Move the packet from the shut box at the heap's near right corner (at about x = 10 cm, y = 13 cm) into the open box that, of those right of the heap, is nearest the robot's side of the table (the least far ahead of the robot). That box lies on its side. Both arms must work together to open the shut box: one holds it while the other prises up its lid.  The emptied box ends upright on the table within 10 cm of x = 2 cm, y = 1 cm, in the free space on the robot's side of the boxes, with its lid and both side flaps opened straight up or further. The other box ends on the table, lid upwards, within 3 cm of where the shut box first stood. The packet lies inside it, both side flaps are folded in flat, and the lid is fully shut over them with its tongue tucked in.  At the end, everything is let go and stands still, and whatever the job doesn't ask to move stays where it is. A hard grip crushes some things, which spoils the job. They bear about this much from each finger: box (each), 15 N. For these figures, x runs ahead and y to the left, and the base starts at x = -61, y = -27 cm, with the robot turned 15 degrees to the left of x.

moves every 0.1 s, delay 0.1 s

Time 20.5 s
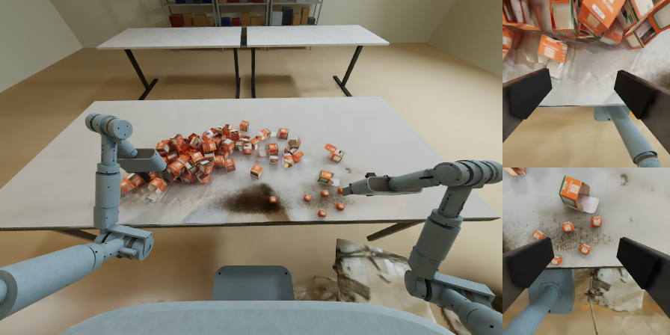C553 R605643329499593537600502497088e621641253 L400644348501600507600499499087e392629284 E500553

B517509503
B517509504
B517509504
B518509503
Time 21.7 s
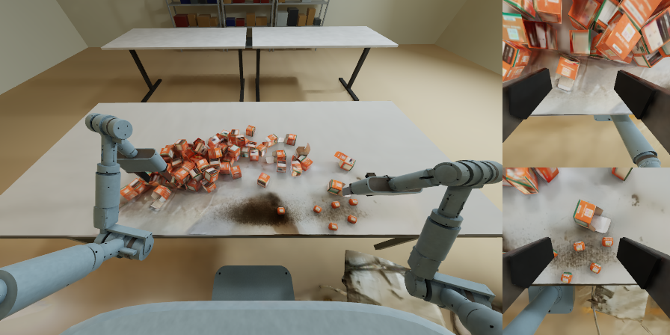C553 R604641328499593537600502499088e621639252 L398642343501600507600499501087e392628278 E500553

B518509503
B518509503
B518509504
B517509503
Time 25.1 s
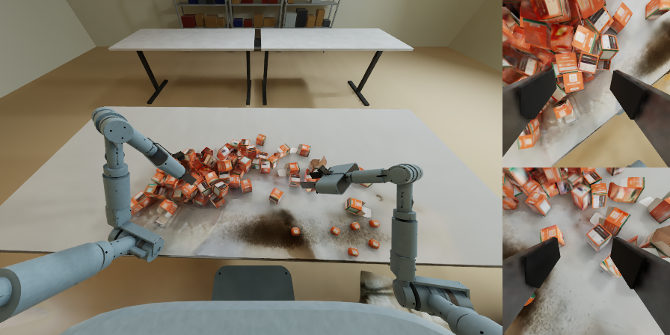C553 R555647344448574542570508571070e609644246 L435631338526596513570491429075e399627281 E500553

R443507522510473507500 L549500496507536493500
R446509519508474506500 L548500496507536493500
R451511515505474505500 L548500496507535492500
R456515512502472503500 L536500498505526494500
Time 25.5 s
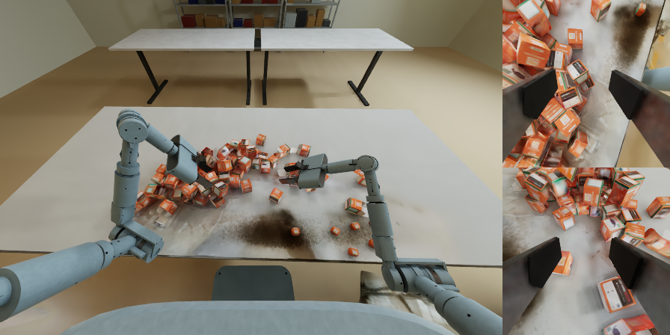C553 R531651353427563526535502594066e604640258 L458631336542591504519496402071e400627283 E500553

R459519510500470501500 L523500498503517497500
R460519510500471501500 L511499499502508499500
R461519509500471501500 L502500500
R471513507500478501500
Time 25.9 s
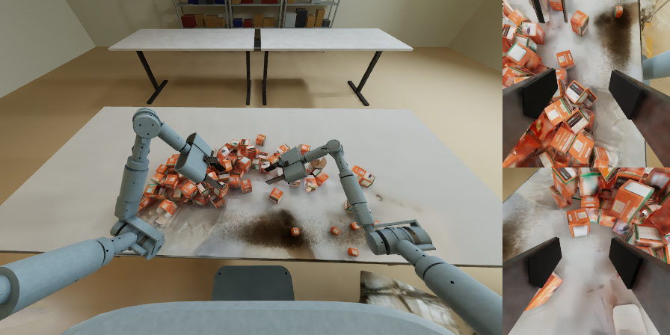C553 R516660356421562496496501600066e596631277 L467631336546589498496500400071e401625285 E500553

R479506506500486501500
R489503503500493500500e483483515 Le494498502
R497499501e492496503 Le494498502
hold
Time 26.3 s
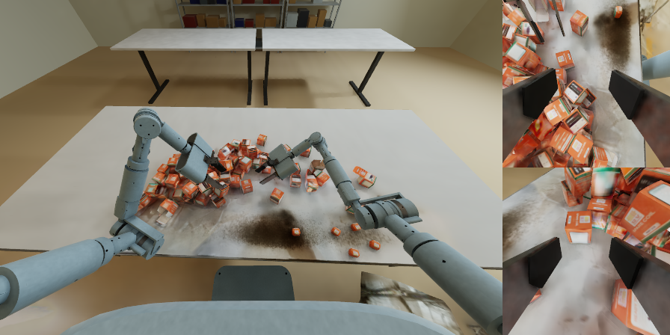C553 R507664359425561477471501596066e586617292 L467631335546589498496500400071e401625285 E500553

hold
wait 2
R497503497
R493505494
R486509489
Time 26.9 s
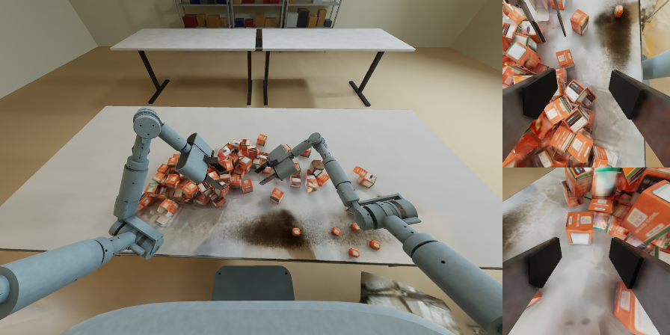C553 R506665357424561477471501596066e585618291 L467631335546589498496500400071e400624285 E500553

R481512485
R481513487
R482513490
R484512492500500500495e484503493
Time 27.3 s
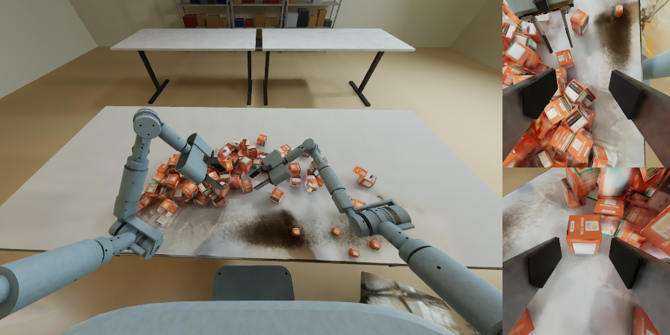C553 R498669353424561477471501596066e581621287 L467631335546589498496500400071e400624285 E500553

R485512494500500500495e484501494
R488507496499500501495
R493504497499500500495
R497502499500500500495
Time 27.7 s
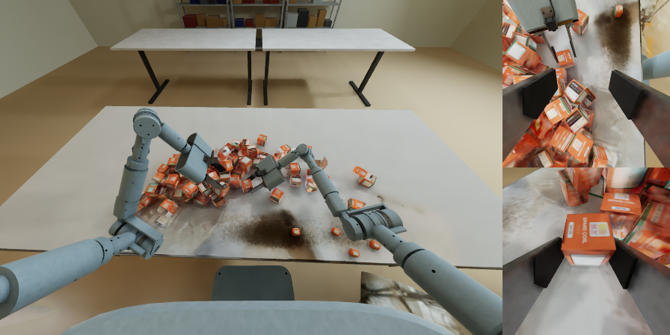C553 R493674350424561476471501596059e577622285 L467631335546589498496500400071e400624285 E500553

R499501500500500500495
R500500500500500500495
R500500500500500500495
hold
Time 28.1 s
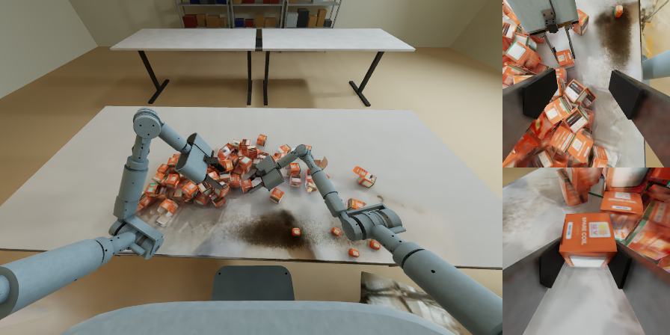C553 R492674350424561476471502596051e576622285 L467631335546589498496500400071e400624285 E500553

hold
hold
R500499500500503500500
R500500500500507501500
R500501499500511501500
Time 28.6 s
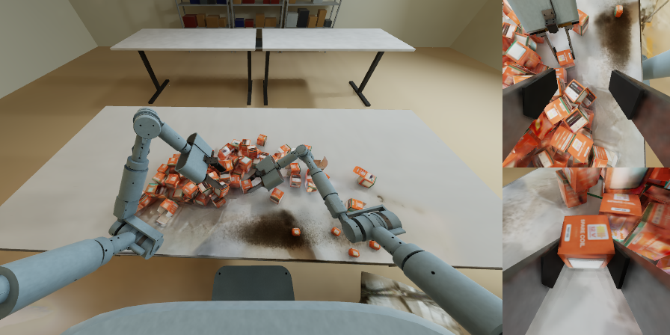C553 R491674350424561479474501597050e577624282 L467631335546589498496500400071e400624285 E500553

R501501498500514501500
R501501497500516502500
R500502497500518502500
R500502497500518502500
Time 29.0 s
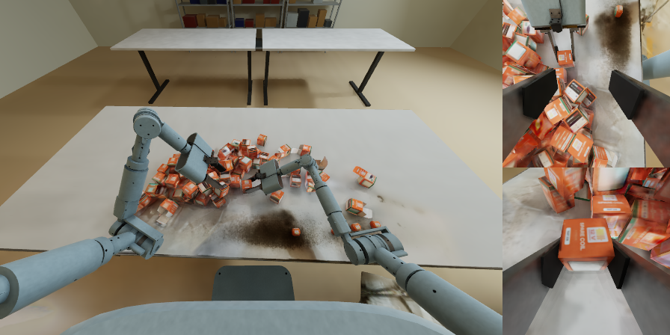C553 R491673350419559497497501600050e578634269 L467631335546589498496500400071e400624285 E500553

R501502497500517502500
R501502497500516502500
R500502497500515503500
R499501497501515505500
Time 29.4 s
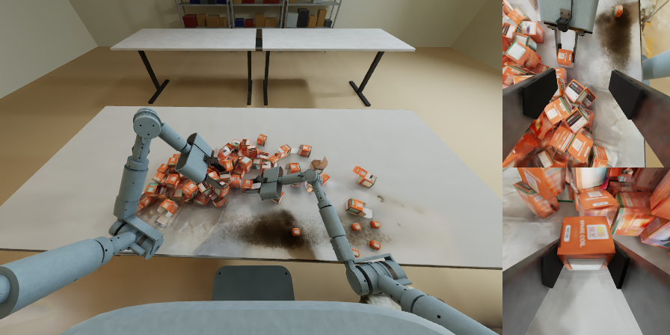C553 R492674350420556519523500597050e577642252 L467631335546589498496500400071e400624285 E500553

R499502497502516507500
R499503496502514506500
R499503496501512505500
R499502497501505504500
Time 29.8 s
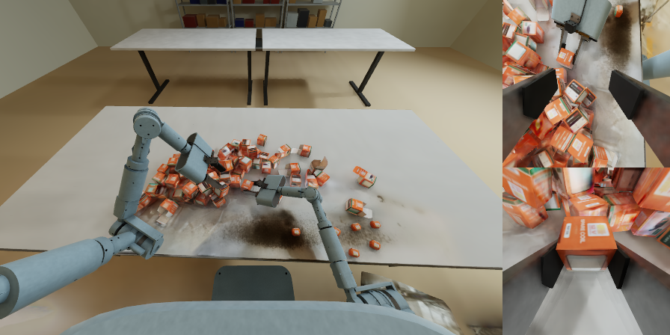C553 R491674350422548539545500589050e574646236 L467631335546589498496500400071e400624285 E500553

R499502497500498502500
R500501500500497501500e512502507
R501500501501497501500e513502508
R501501500501498500495
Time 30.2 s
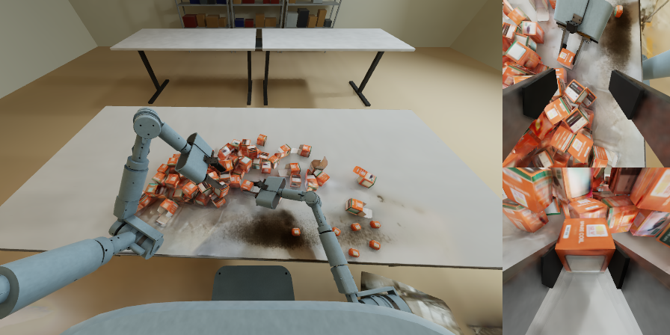C553 R491674349420545540545501589050e574646234 L467631335546589498496500400071e400624285 E500553

R501501501500500500495
hold
R500500500
hold
R500500500500500500508
hold
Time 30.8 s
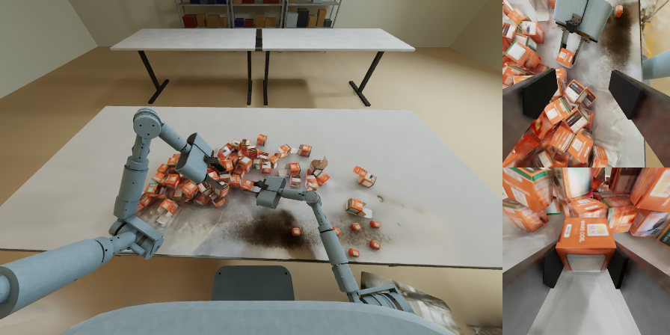C553 R491674349419544539544501590048e576646234 L467631335546589498496500400071e400624285 E500553

hold
R502495500
R504491499
R509484491500498500500 L509503498499502500500
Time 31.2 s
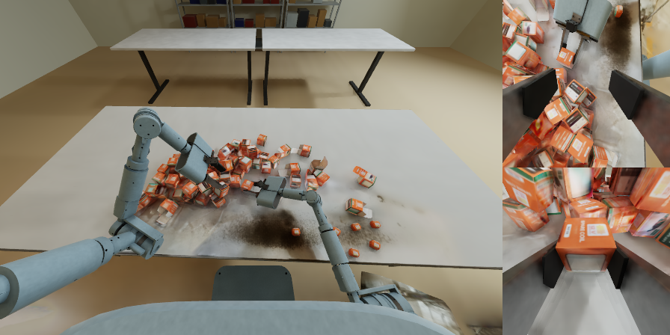C553 R491673349419544539544501590048e576646234 L467631335546589498496500400071e401624285 E500553

R514479483500496500500 L518507495498504501500
R516483474500493500500 L530511492496505502500
R516487467500491500500 L539514490495506503500
R517488464500490500500 L544516489495508503500e518489511
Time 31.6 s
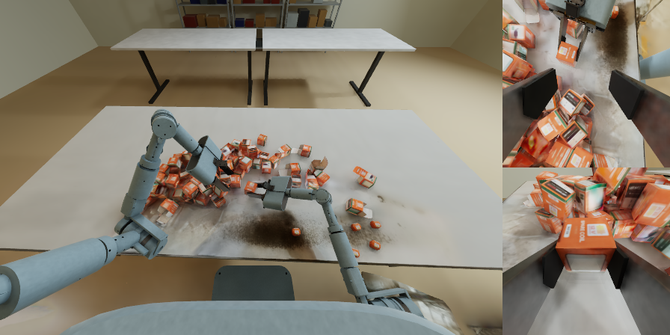C553 R497665340416544531536502593048e582647232 L476635333544590491491495401071e405623287 E500553

R517488463500490500500 L546517488495508503500e517486513
R512492474501493499500 L538517490495506503500
R508495484501496500500 L535516491496505502500
R504498492 L528517493498503501500
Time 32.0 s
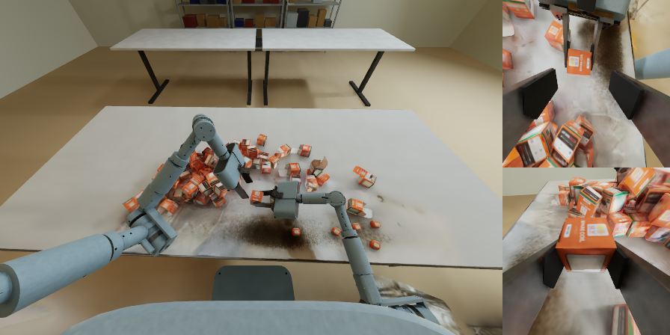C553 R502661327413544521523501597048e589649229 L494642329539590480481487403071e413619290 E500553

R501500498 L523519494e498496504
L515515496e491494507
L506512498
L503505499
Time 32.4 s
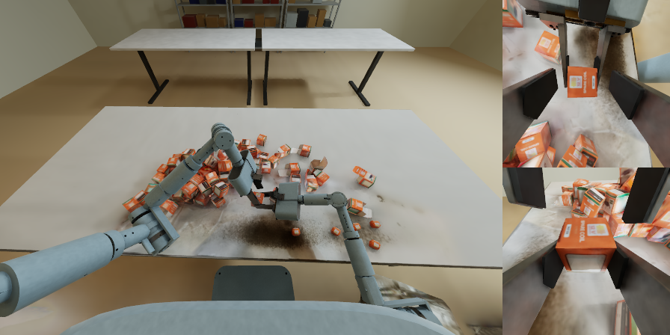C553 R503661325412544520522501597048e590649228 L504649326538590478479486403071e415617292 E500553

hold
hold
hold
L499504501
L498508501
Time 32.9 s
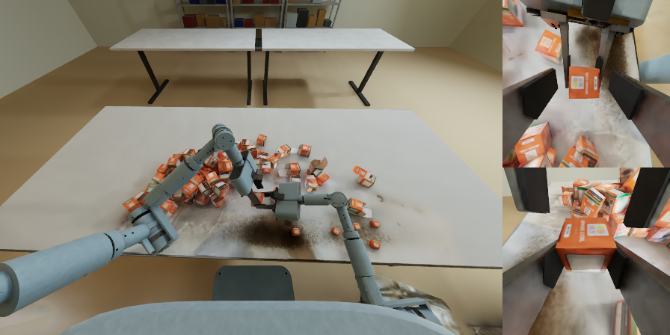C553 R503661325412544520522501597048e590649228 L504649326538590479479486403071e415617292 E500553

L498511502
L499512504e488496506
L500507505e488491510
L499503507
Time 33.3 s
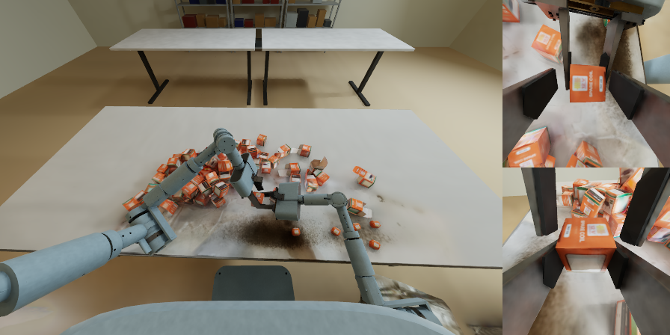C553 R503661325412544520522501597048e590649228 L504654327538590478479486403071e413617292 E500553

L500500506
L501498504
L501496503
L500493501e494492508
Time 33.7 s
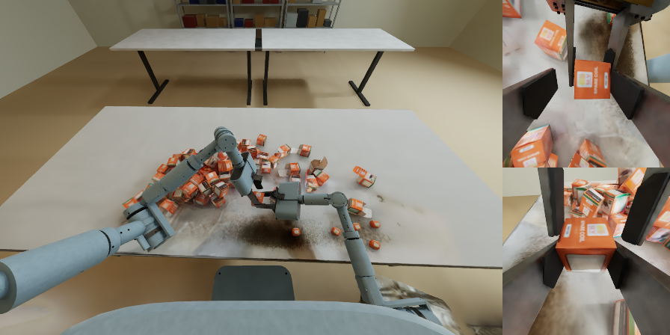C553 R503660326412544520523501597048e590649228 L504654329538590478479485403071e411615294 E500553

L500491501e493490509
L499489503
L500487503
L501486504
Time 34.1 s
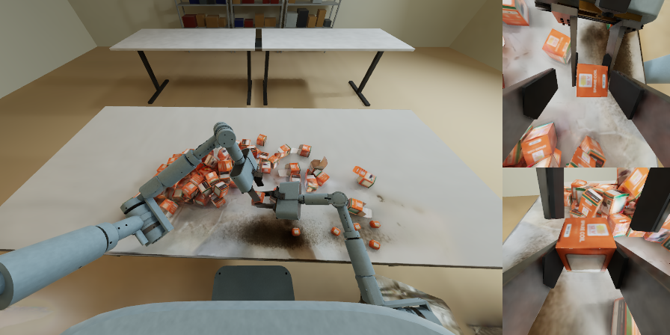C553 R504660326412544520523501597048e590649228 L504650330538590479479486403071e411612297 E500553

L501489503501500500500
L501492503503500499500
L499494496513500497500
L497494490523500495500
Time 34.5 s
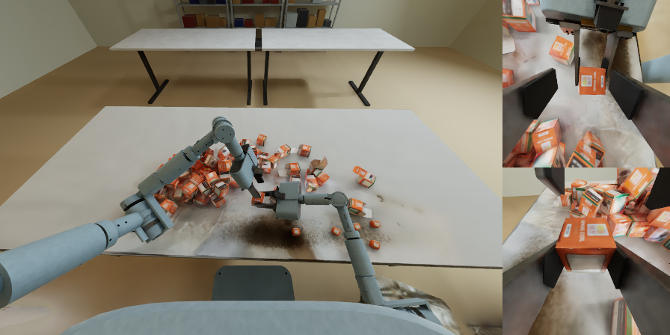C553 R504660326412544521523501597048e590649228 L505645332540590484479492403071e410611298 E500553

L496498488520500495500
L497499490516500496500
L498500493508501499500e498515485
L498502497e505508492
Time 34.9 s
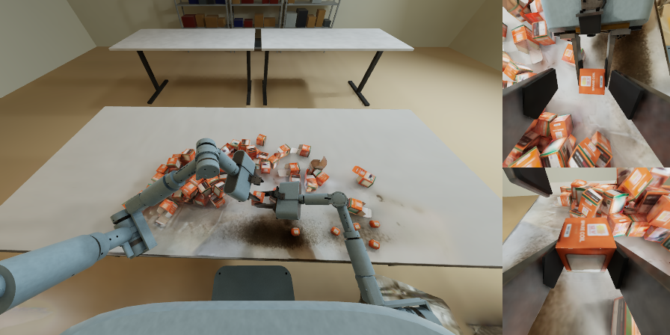C553 R503660326412544520523501597048e590649228 L503643328545589509479520404071e401620291 E500553

L502500499
L500499500
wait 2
L500504500496500500500
L501509500492500502500
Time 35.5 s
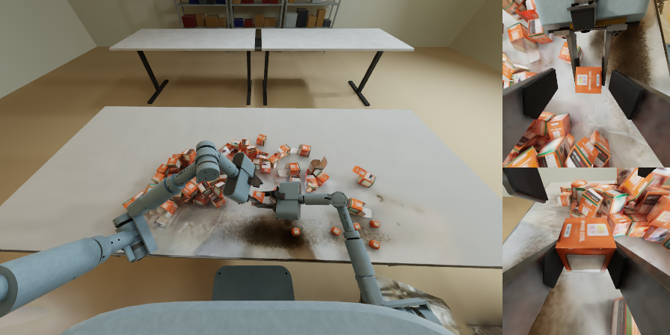C553 R503660326412544520523501597048e590649228 L503644327544589508479519404071e402621289 E500553

L500515501485499504500
L500519501479500504500e521489509
L501516503483500503500e518489509
L502513504487499503500
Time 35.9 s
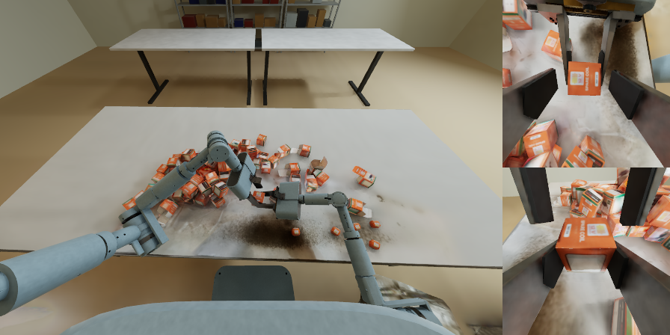C553 R504660326412544520523501597048e590649228 L503651327540591486479495402071e408618292 E500553

L502508506493500502500
L502502508
L501500506
L501499504e495493507
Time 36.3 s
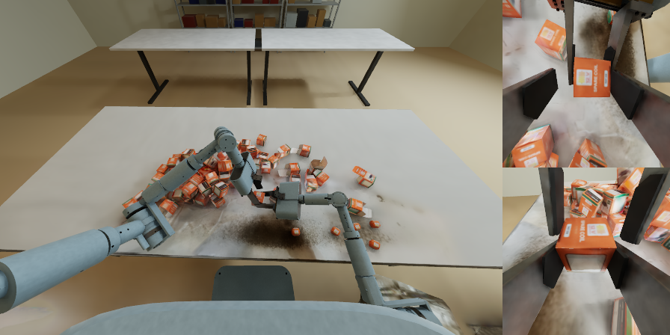C553 R503660326412544520523501597048e590649228 L504655329537590478479485403071e411615294 E500553

L501496503e494492507
L499493503
L500491501
L500489502
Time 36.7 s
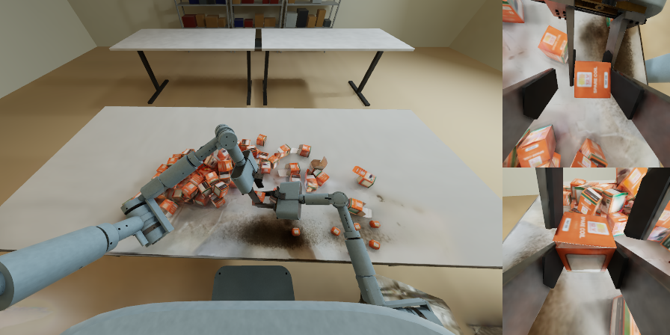C553 R504661326413544521524501597048e590649228 L505653330537590478478485404071e411612297 E500553

L500487503
L501485504
L501488504502500500500
L500491503503500499500
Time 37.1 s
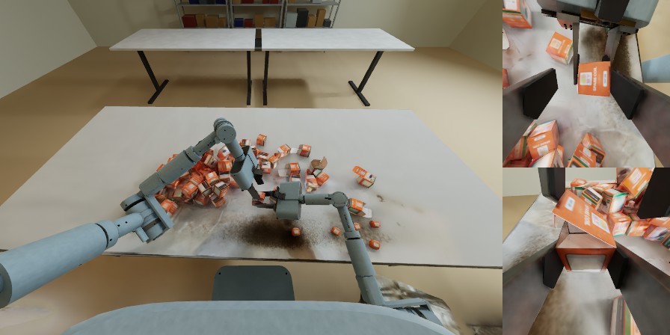C553 R504661326413544521523501597048e590649228 L505647331538590479479486403071e410611298 E500553

L499493497513500497500
L498494491523500495500
L496497487520500495500
L496499489516500496500
